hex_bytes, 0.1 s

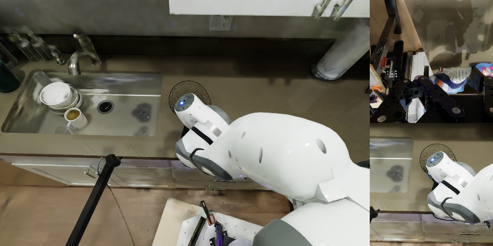R 151 777 292, 44 89 -8, 27 -5 96, 66. Camera 813, 0 88 47, 100 0 0

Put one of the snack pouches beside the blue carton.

7CB81682F8097FF7EE5FC
